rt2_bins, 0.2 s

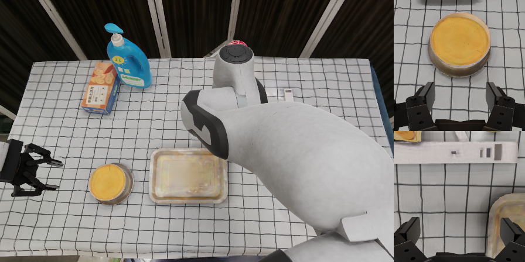R 557 -51 96, -6 0 -100, -99 -8 6, 85. L 335 410 154, 5 -50 -87, -100 -10 0, 55. Camera 227 -13 839, 38 5 -92, 10 -100 -2

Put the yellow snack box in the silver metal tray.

0 141 109 130 127 132 128 1 128 128 128 128 128 128 90
